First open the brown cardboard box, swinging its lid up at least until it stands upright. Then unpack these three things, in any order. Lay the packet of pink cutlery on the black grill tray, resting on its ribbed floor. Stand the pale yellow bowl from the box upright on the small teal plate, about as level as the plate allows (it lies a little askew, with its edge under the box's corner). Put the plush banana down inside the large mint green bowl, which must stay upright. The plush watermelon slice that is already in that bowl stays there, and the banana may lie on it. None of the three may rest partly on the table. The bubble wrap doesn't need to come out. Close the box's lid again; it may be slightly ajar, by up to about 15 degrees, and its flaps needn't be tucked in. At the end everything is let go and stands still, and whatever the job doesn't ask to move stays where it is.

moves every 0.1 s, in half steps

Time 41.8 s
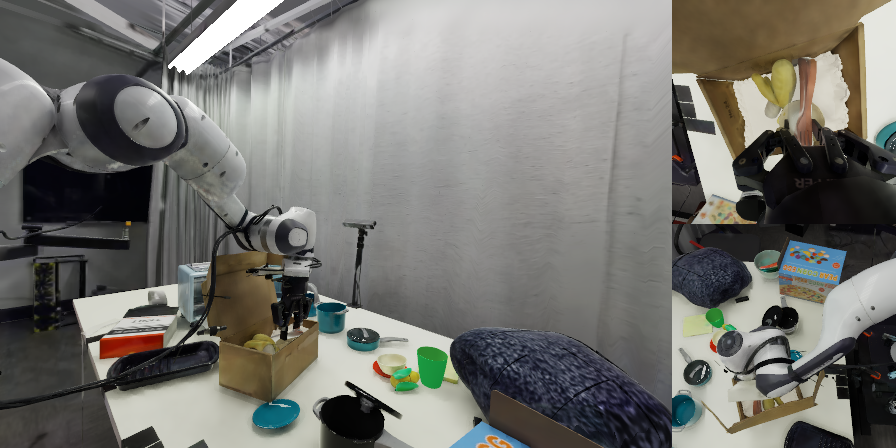C503 R471586433492599491560511579043e422473341

R501512508
R501512508506500499460
R501512506504500501460
R499508504504500501460
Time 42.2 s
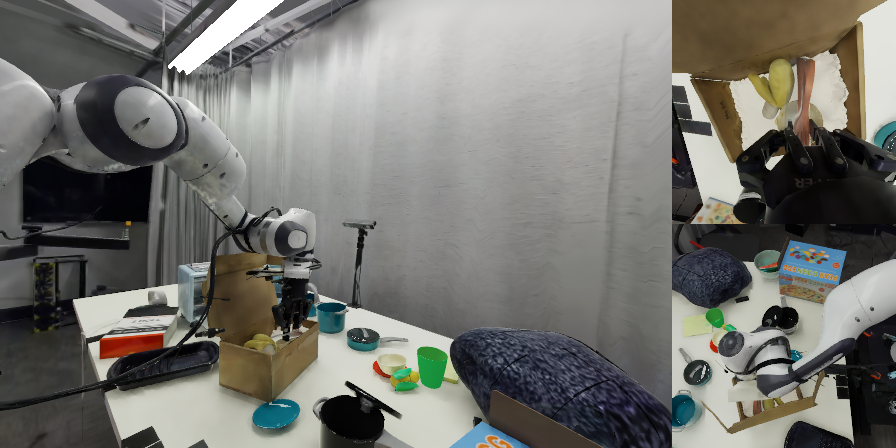C503 R472587434493600493561509579032e422474341

R498506503502500501468
R498504503502500501468
R496502502500500503468
hold
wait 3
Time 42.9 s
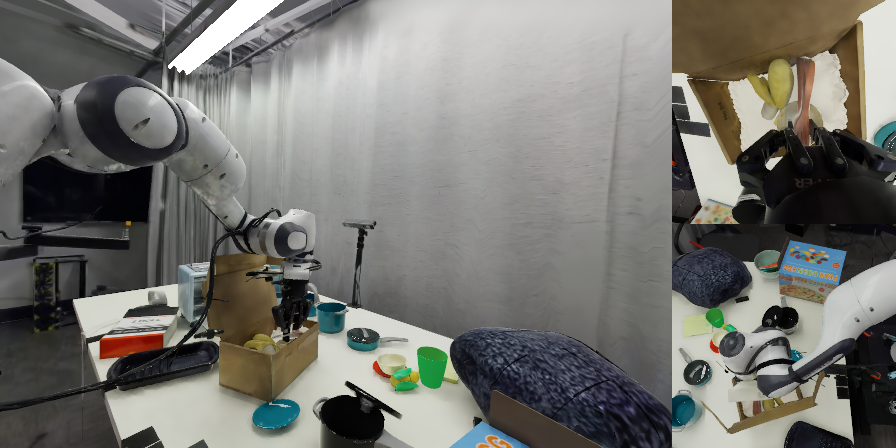C503 R472588434494600494561509579032e422473341

R500474500
R504448498
R505406484502496501490
R506368469
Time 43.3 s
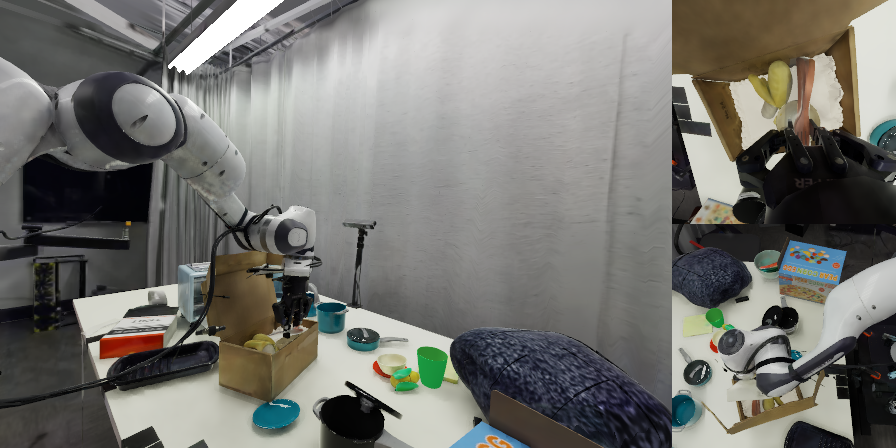C503 R472584435493600495560508579032e422472340

R495352434501492498490
R483352402501488498490
R480396407500490497490
R474426395498488496490
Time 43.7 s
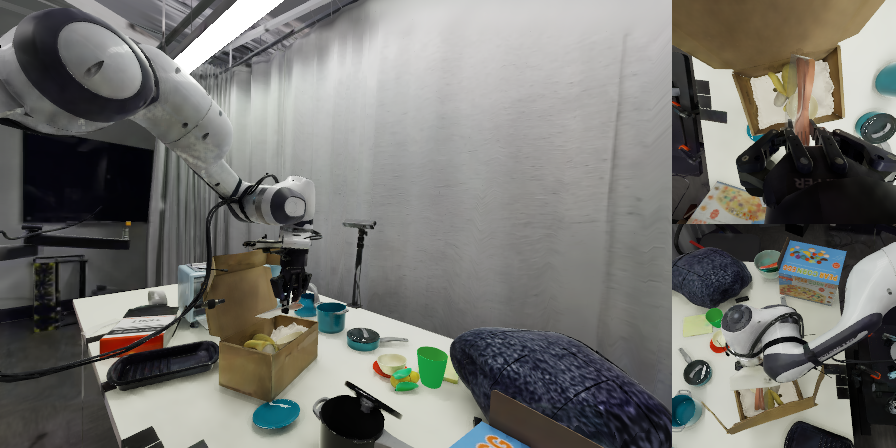C503 R471566429493600498557506582032e418462330

R472450391496488495490
R472458384498486493490
R482466404499490492490
R484460405502490491490
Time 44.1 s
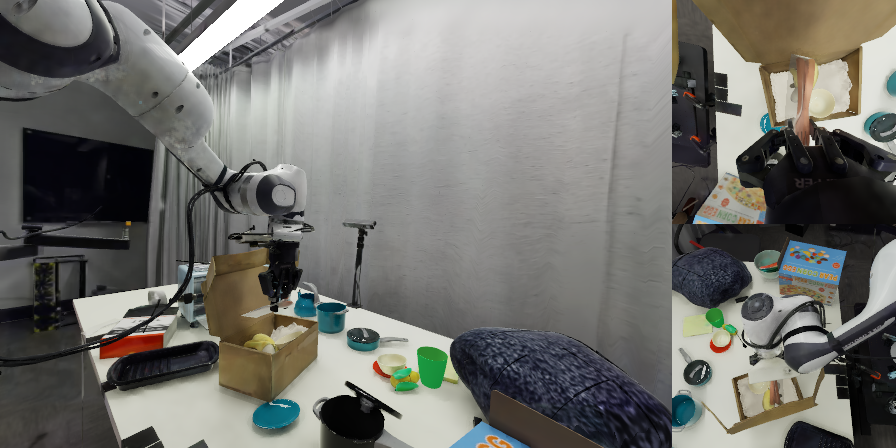C503 R466561417493600497553506585032e413455320

R482458401503488490490
R481454393504486491490
R486460409504488491490
R483460407504488491490
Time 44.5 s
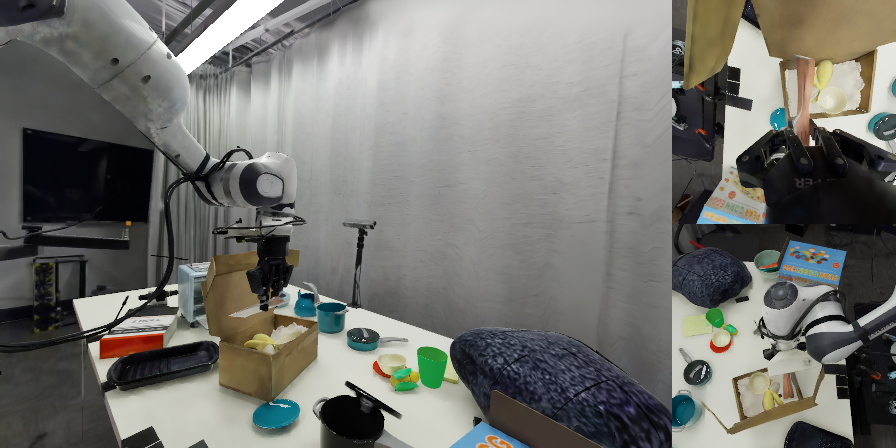C503 R462556407495600498548504587032e408450309

R481462403503488490490
R475462396503488490490
R482468414504490491490
R477470410504490491490
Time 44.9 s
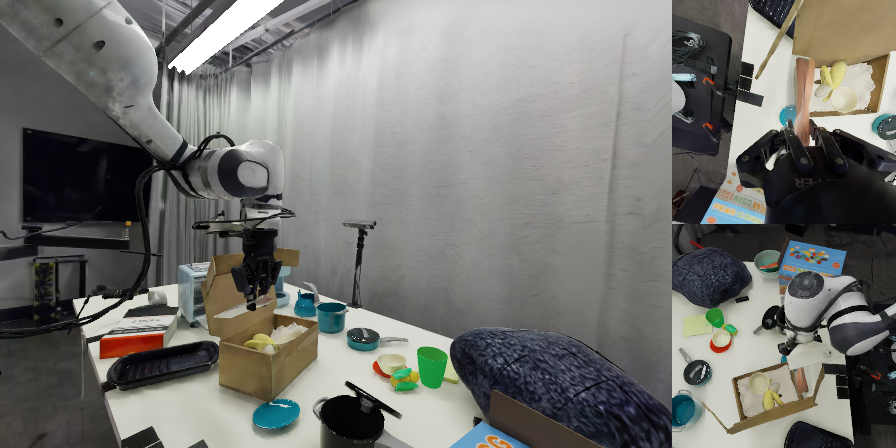C503 R458553396496600499544502590032e403447297

R475474406506488489490
R470474397506486489490
R477478415504488491490
R472480414504488491490
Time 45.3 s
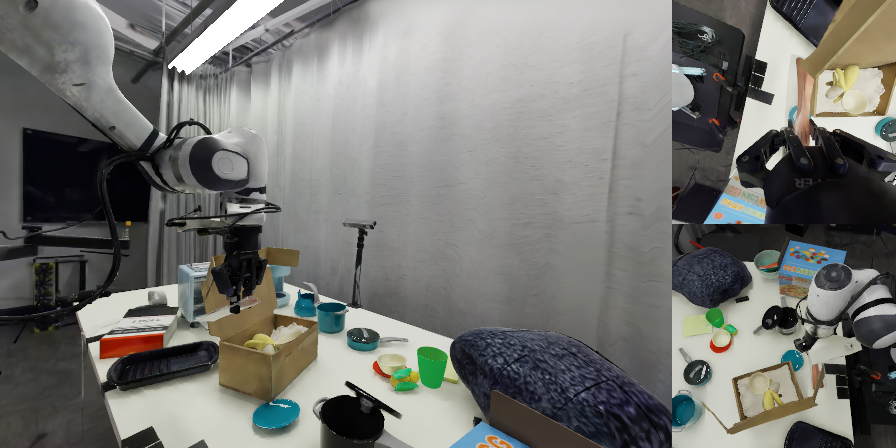C503 R452550386498600501540500592032e397445285

R469482412506488489490
R462486404506486489490
R470488420506490489490
R458492426507488490490
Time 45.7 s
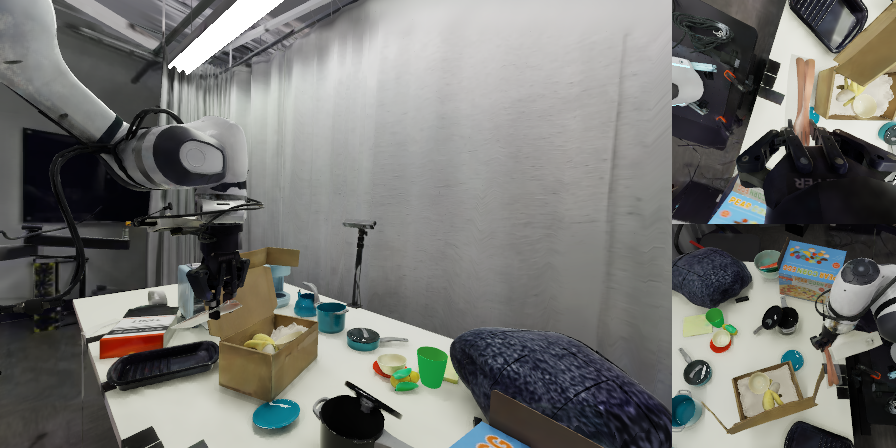C503 R447550376499600502535498594032e391446273

R450496430508486489490
R442500431507484488490
R429508451508482486490
R419514474510480487490
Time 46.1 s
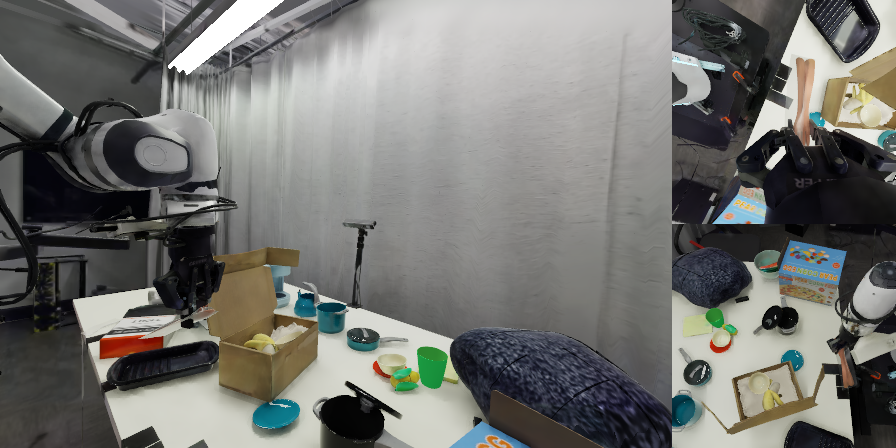C503 R437551368501600504528495596032e386449262

R423516492510482487490
R425520516509484492490
R430524537508488493490
R429526551509488494490
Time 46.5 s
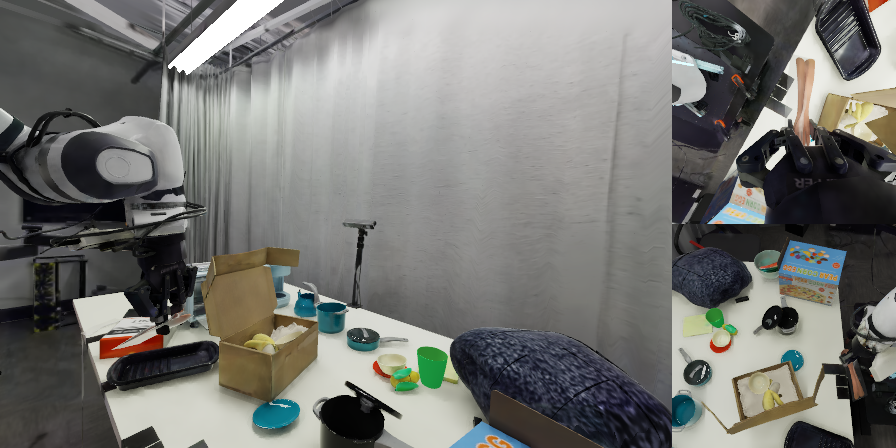C503 R426555371505599508518491598032e384451257

R448520543505494496490
R448524549505494496490
R446526555504494498490
R439530564505492496490
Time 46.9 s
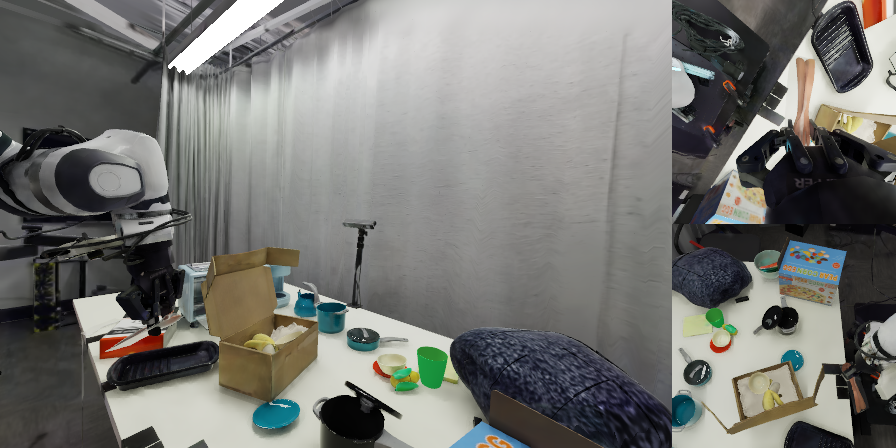C503 R418558377507599511512488598032e385450261

R449524551504494498490
R448524556503494500490
R445522563503494500490
R437522573504492498490
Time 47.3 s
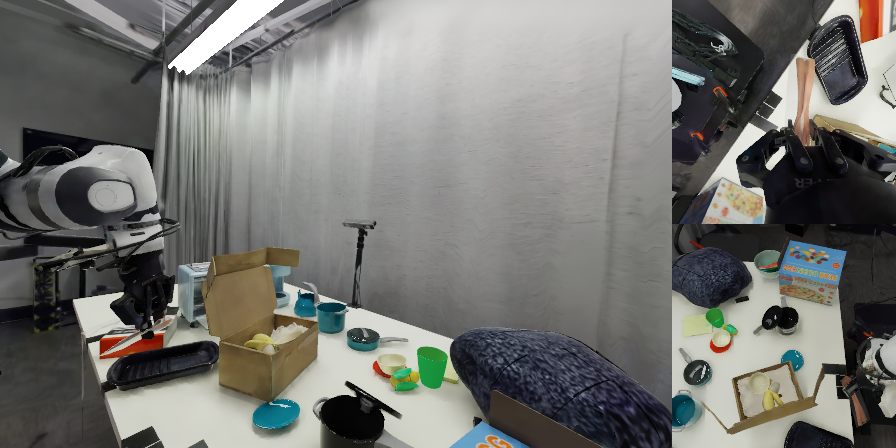C503 R411563384508599514507486599031e386448268

R447518563503494500490
R448524566503494500490
R450528570504492498490
R445532579505490496490
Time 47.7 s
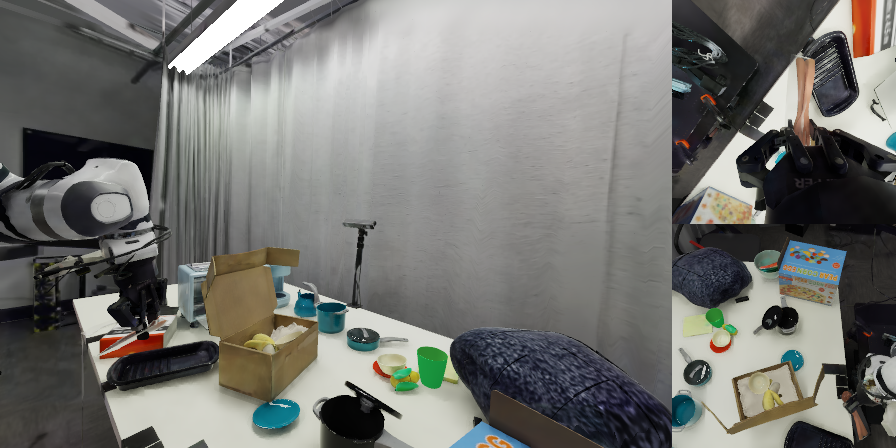C503 R403567392508598516502484599031e388446277

R456526565502492497490
R471536568502492497490
R482546574504490495490
R490554580505488494490
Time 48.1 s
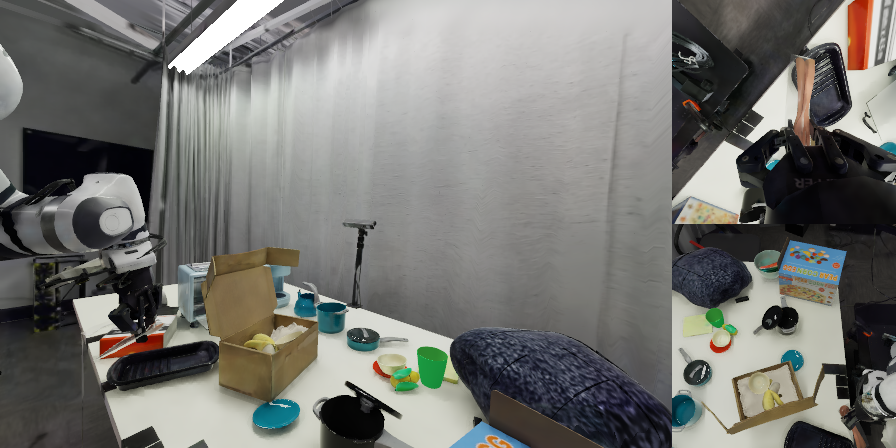C503 R397573399508598518496482598031e390446288

R502560577505490494490
R511558568504490495490
R518550559502492497490
R519540552502494497490
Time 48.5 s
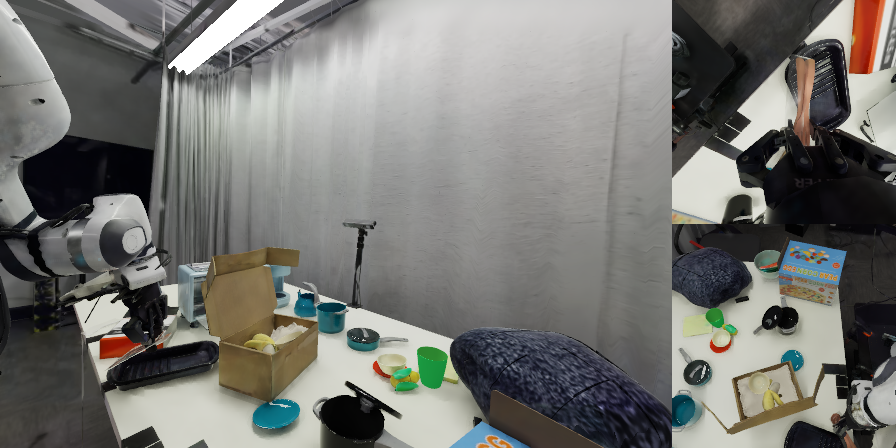C503 R398582406509598520490481598031e394447301

R516526545
R514518538
R515512534504498495490
R516510529504498495490
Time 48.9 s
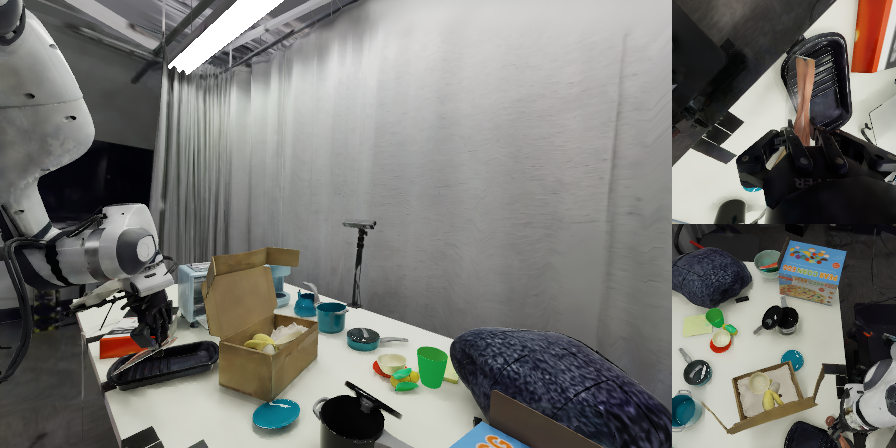C503 R399586410509597520488481597031e397448307

R518510526
R519510524504498498490
R521510526
R519506522
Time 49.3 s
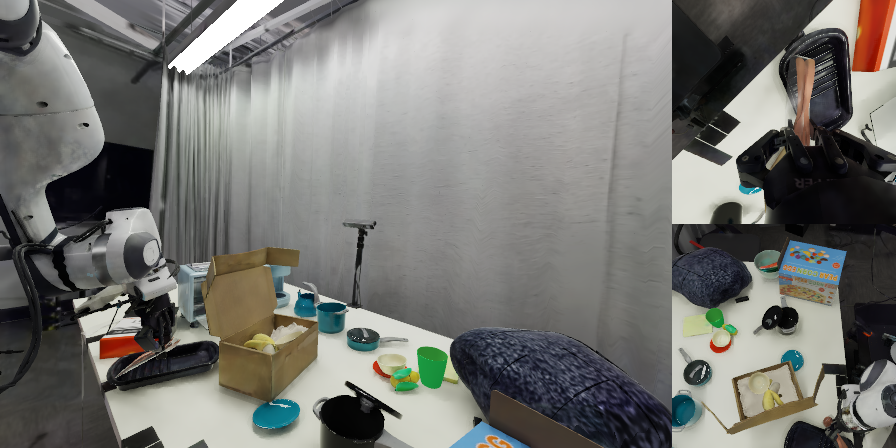C503 R400588411509597521487480597031e398449310

R516502519
R514498518
R512496517
R514494515
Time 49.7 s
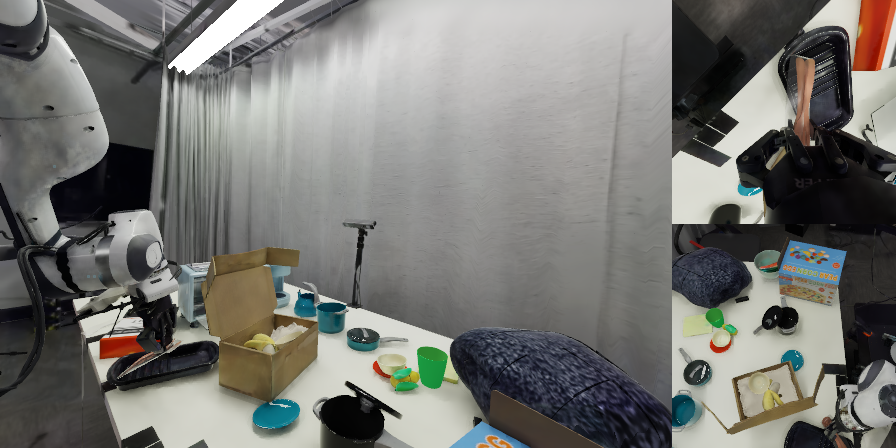C503 R401589412508597521487480597031e399449311

R512494514
R510496513
R506498509
R502500504
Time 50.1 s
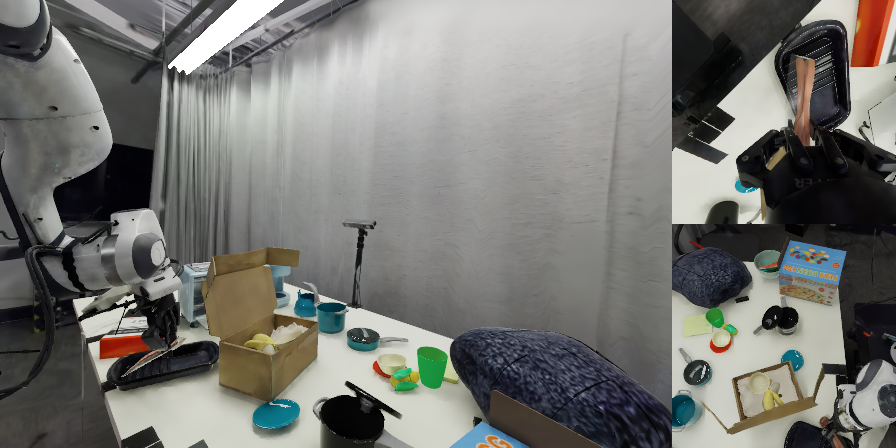C503 R402588413510597522487479597031e400450312

hold
hold
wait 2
R488500519498492496490
R480502540496486495490
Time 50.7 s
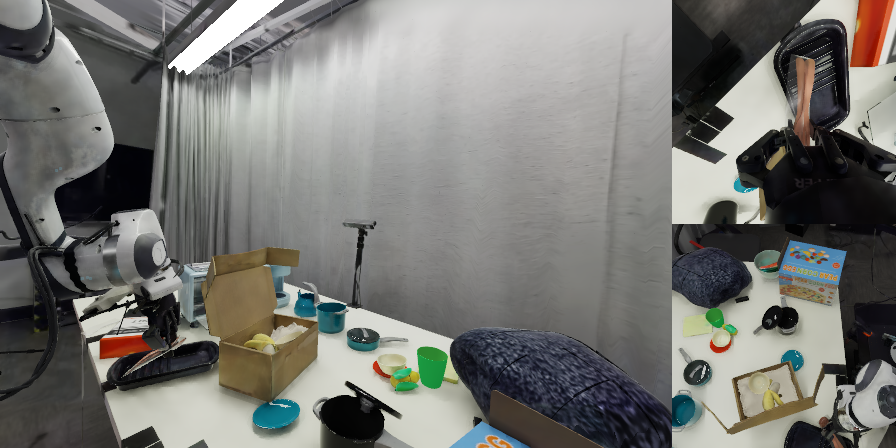C503 R402588414510597523485479597031e400450313

R470506560492480494490
R463512570488476493490
R469524567488478493490
R480536560488480493490
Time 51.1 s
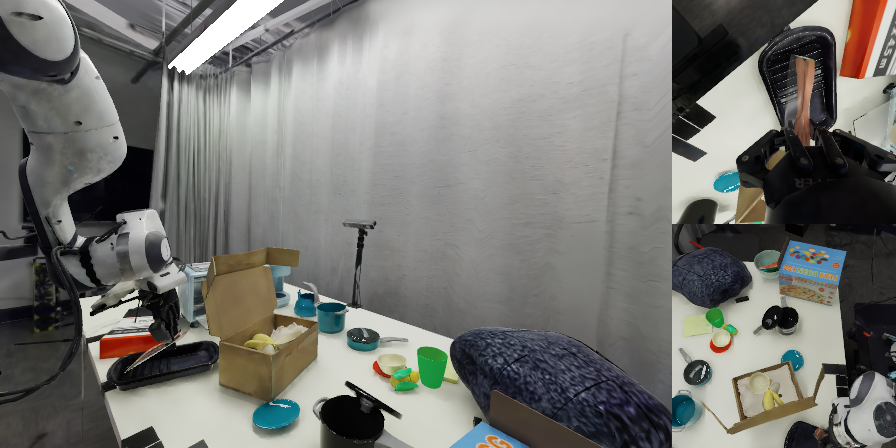C503 R398589424511597522476481595031e401453319

R498550543491486496490
R510558530491490496490
R517560520492494497490
R514554518494496498490
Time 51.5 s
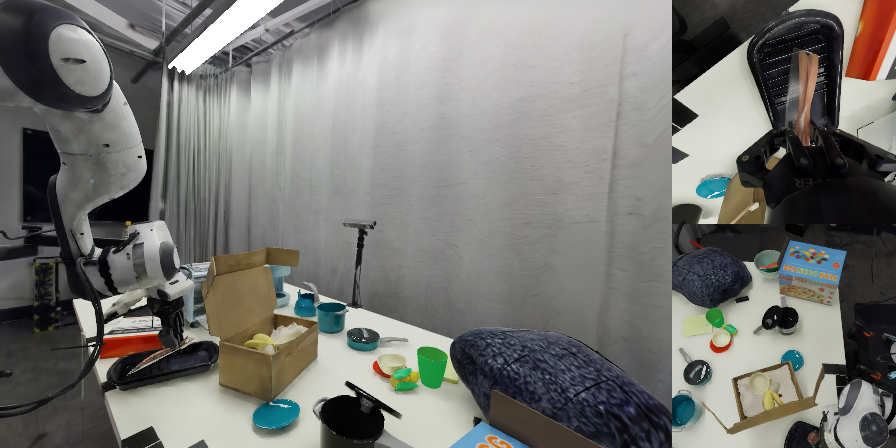C503 R400596428511597520472484595031e404457328

R506542515
R500534513
R499528512500498500470
R497524510501498498471
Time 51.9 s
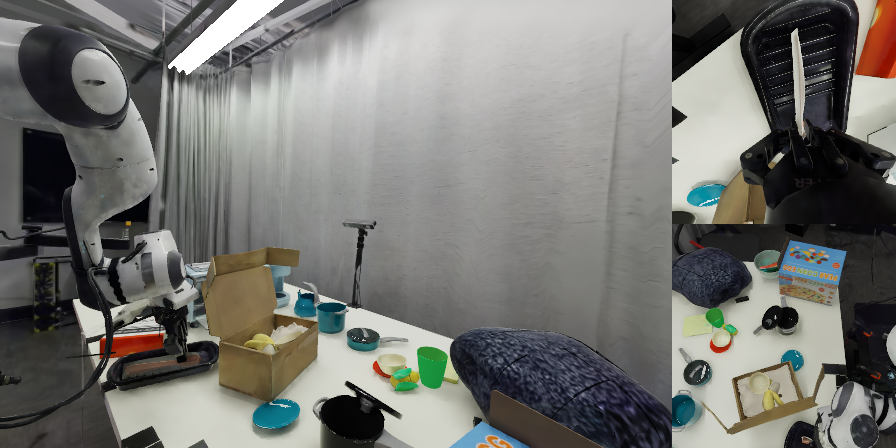C503 R401602429511598519471485594014e406461332

R497518508501500498481
R497516508500500500490
R496516509
R500500500
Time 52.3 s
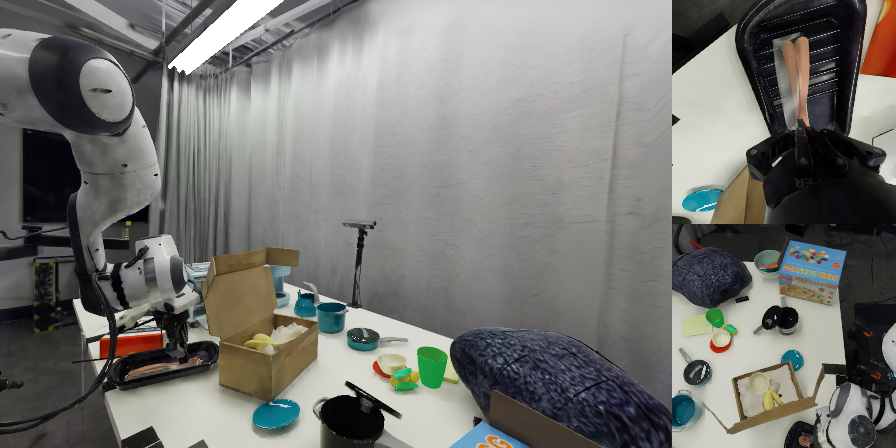C503 R401604430511598519471485595000e406462334

R500500500
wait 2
R487478488
R474458478
R469434449499504502500
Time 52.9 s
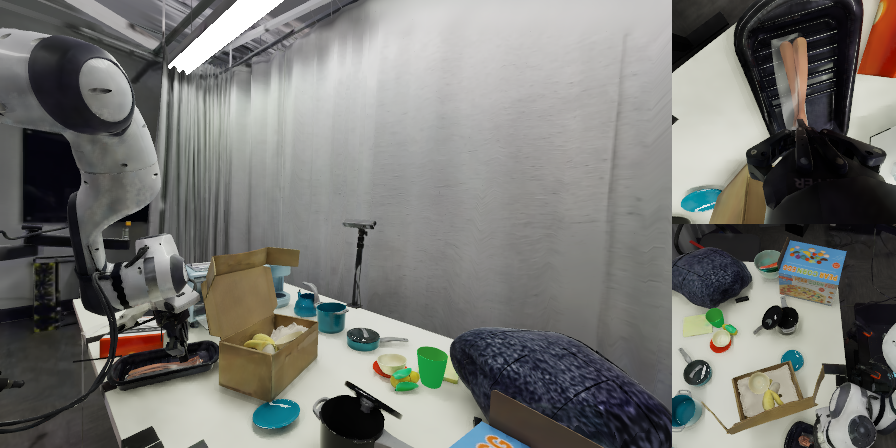C503 R400603430511598520471484594000e406461333

R467416418499510504500
R479404382497514508500
R495400354495516506500
R508424376495510504500
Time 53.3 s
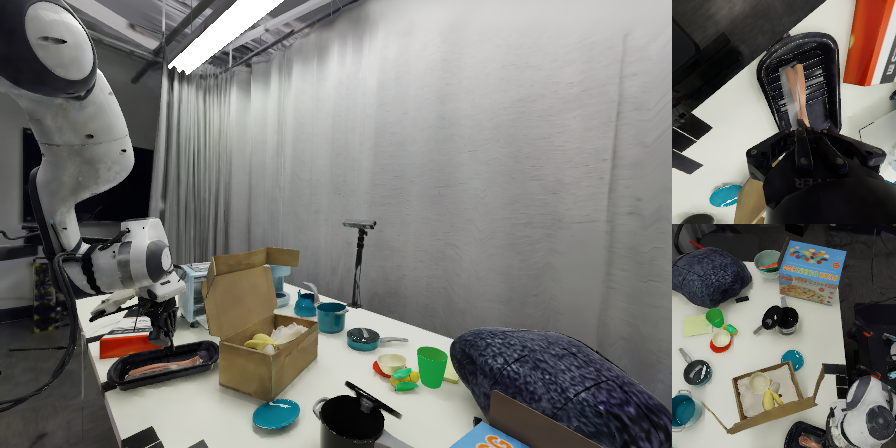C503 R396592421506598520479482596000e401454321

R523428367494510501500
R529428362495512504500
R544420352495516506514
R537434380495512504510
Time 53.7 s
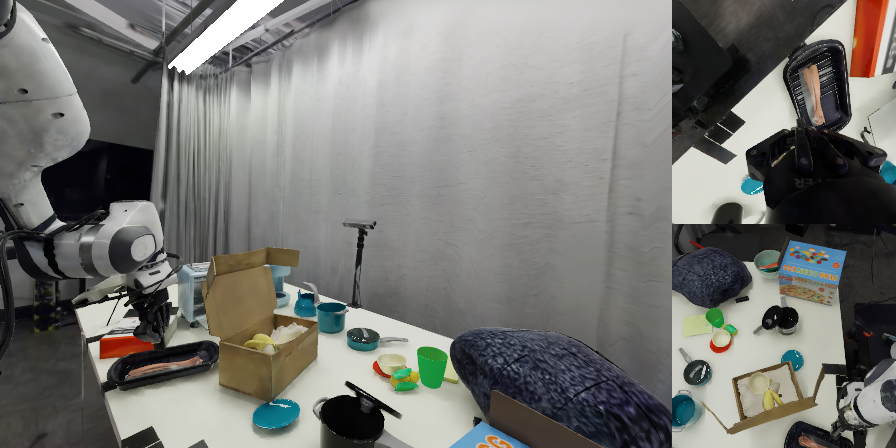C503 R399583407504598519487482598006e395447303

R548428376496512502508
R559426375496514505508
R574420365496516509509
R580412360499516512517
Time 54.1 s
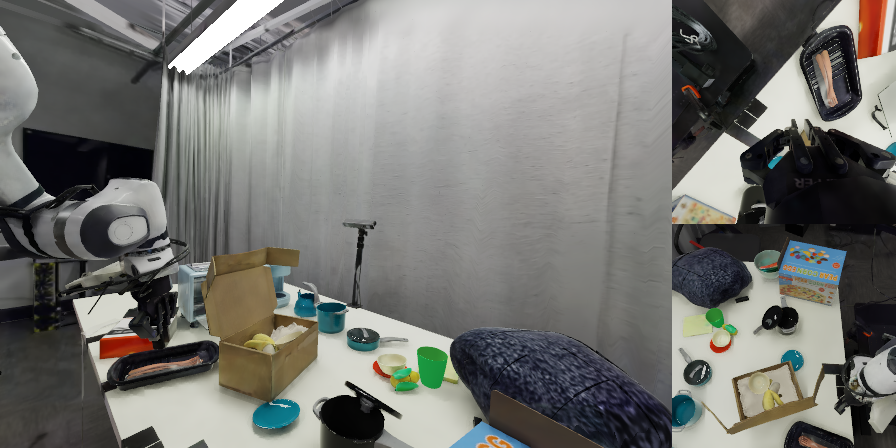C503 R410573393504599517497483599020e390446284

R577408361499516514509
R573410363501516516518
R573412367501518516510
R572426394502516514516
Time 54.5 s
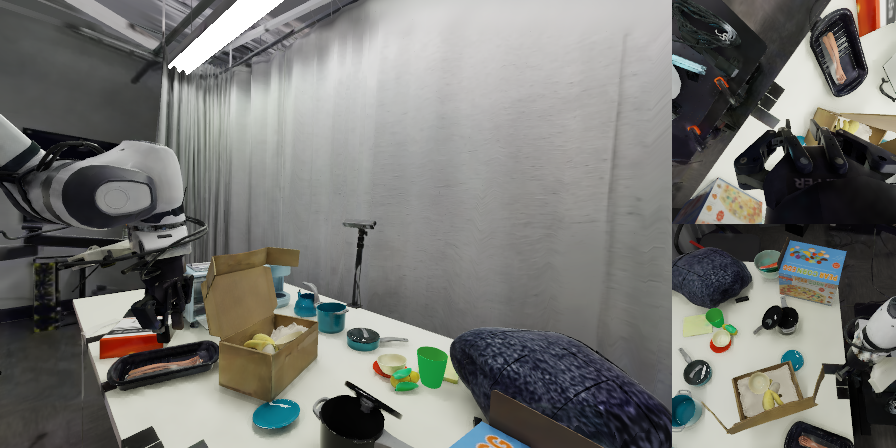C503 R424560377500599516509484598039e385449264

R569440422502514514507
R568452443500512513506
R546472462497508510500
R552478487497506510500
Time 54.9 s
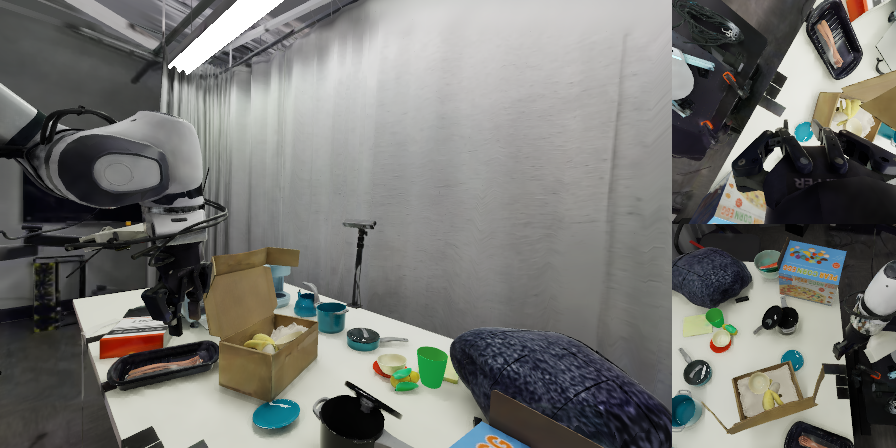C503 R435553369498598519518482597045e381452257

R560480507496506512500
R573482520496508512500
R561488519494504511500
R560498533493504512500
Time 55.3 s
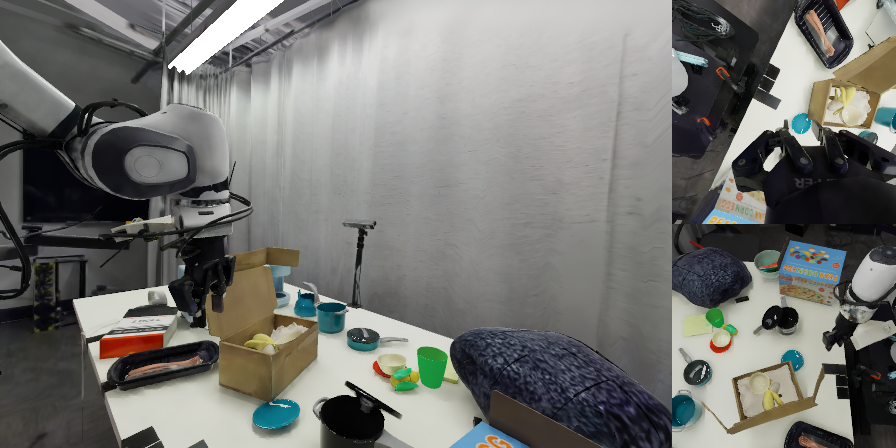C503 R445550372497598520524481595045e384449263

R558504546493504512500
R562508557493504512500
R550508550496502512500
R544518561496500512500
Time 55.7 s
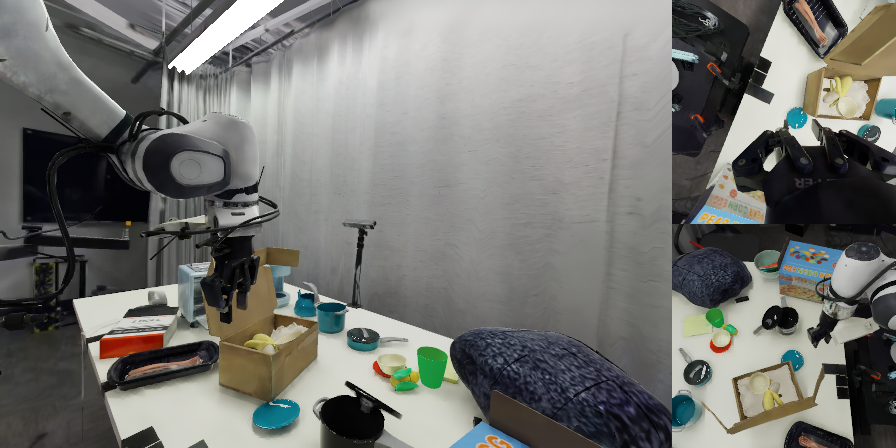C503 R454550378495598518528484595045e391446274

R537526570497500510500
R537530583500500510500
R527526573501498508500
R521532578502496507500
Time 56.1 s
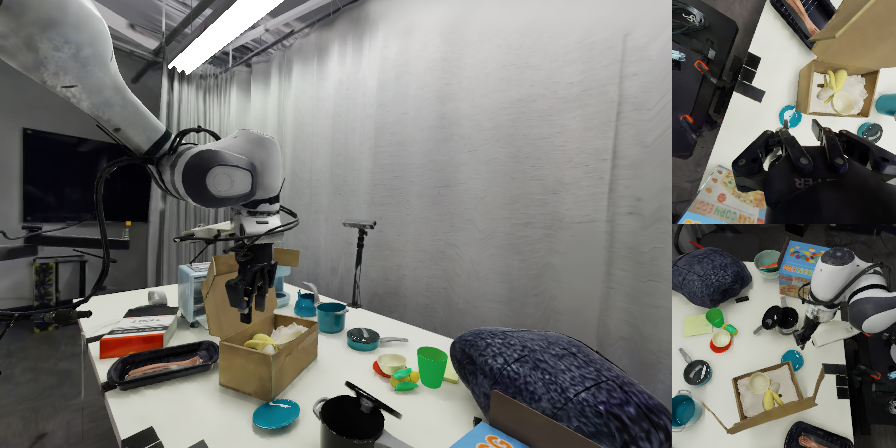C503 R460554387493598517531486594045e398445285

R516536585501496506500
R513540595501496506500
R506534582502496507500
R507538588502496507500
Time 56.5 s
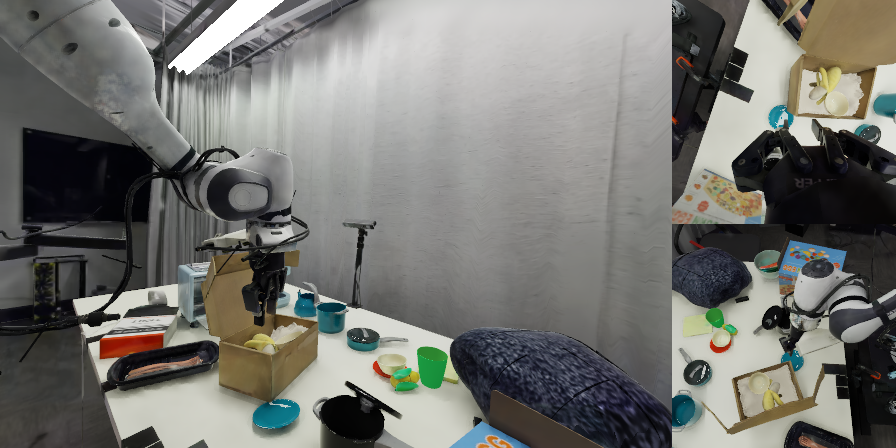C503 R464559396493598516530486594045e404447296

R510540590504496505500
R512540597504496505500
R506534582504496505500
R505532579502496507500
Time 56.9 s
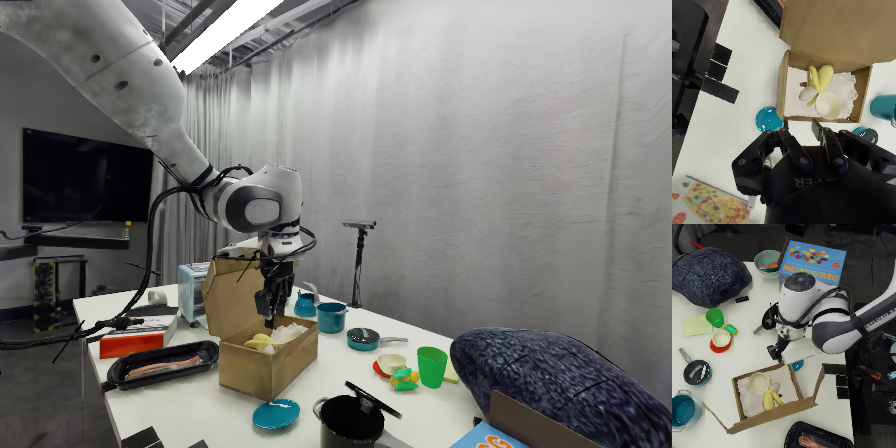C503 R467565407493598516530486595045e409449307

R505530574502498507500
R504524571504498505500
R502522564504498505500
R496518555504498505500
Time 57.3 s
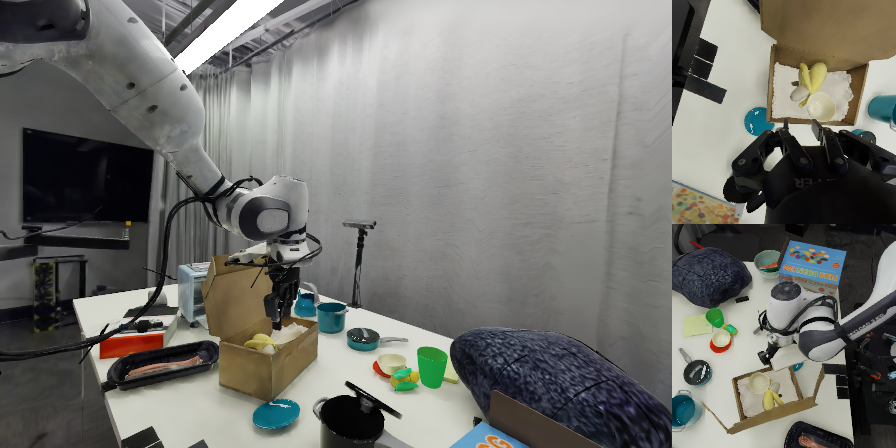C503 R469569414493598516529486595045e413452314

R494514548504500505500
R493510542504500505500
R491508538504500505500
R491506536502500507500
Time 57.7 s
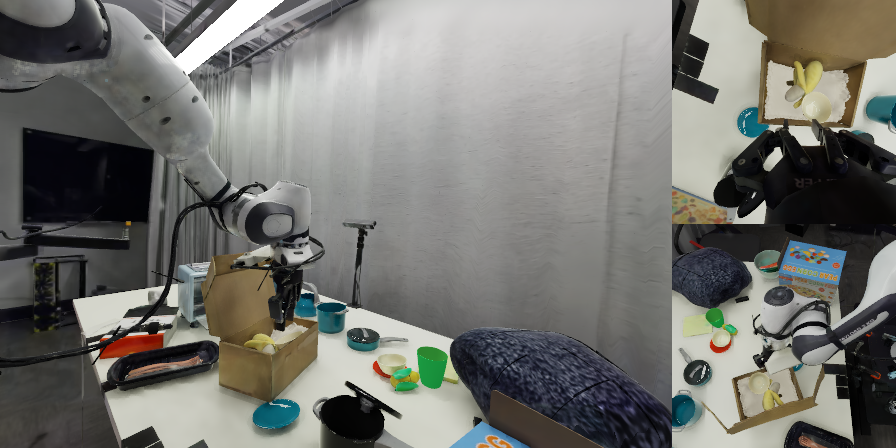C503 R471571418493598516528486595045e415454318

R489506534502500507500
R488506533502500507500
R486506529502500507500
R485502524502502507500
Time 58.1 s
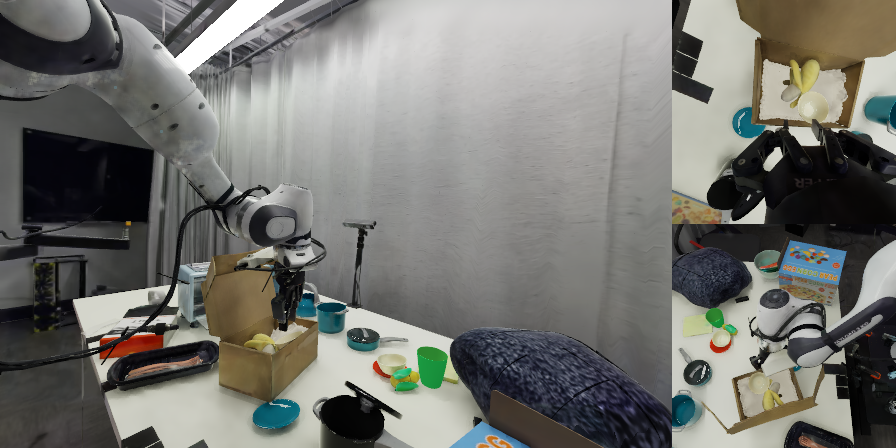C503 R472572420494598516528486595045e416456320

R483500520502502507500
R482498517502502507500
R481496516502500507500
R480496513502500507500
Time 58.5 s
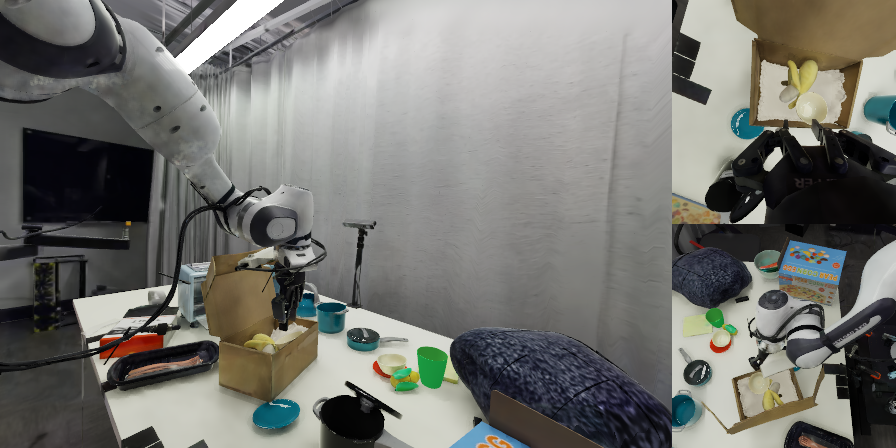C503 R471573422493598517529486595045e416456321

R483498510502500507500
R488498506
R494500501
hold
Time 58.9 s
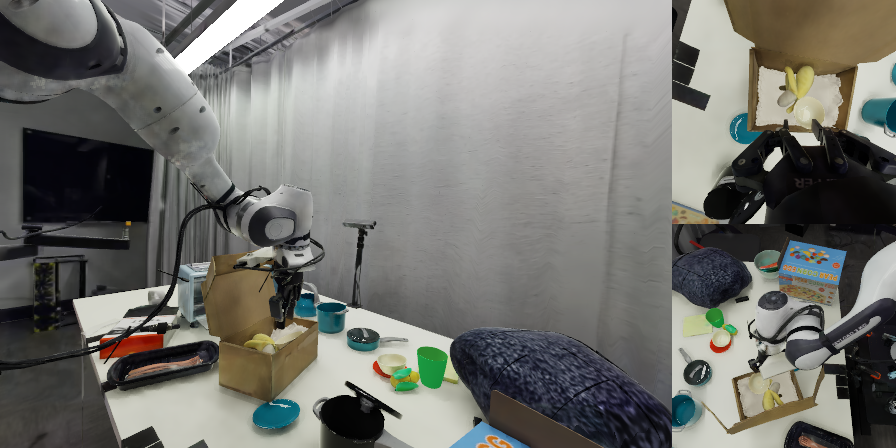C503 R470572423491598518530485594045e416456321

hold
hold
hold
hold
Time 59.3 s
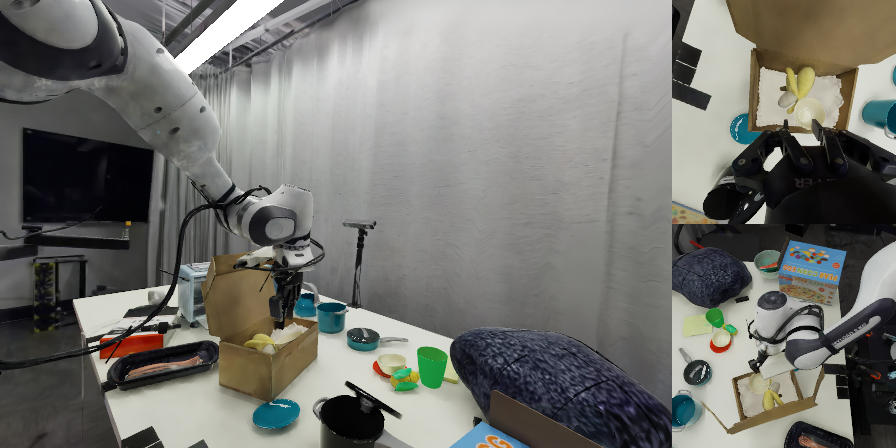C503 R469572423490598518529486595045e416456321

hold
R502500497
R502500497
hold
hold
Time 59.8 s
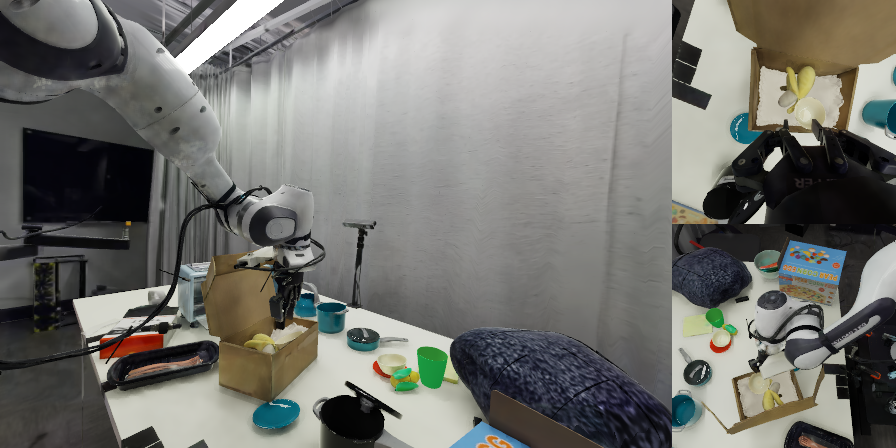C503 R470572423490598518529486595045e416456321

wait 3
R495524504501498498500
R491548508504498498500
R489570514505498496500
R488586519506498495500
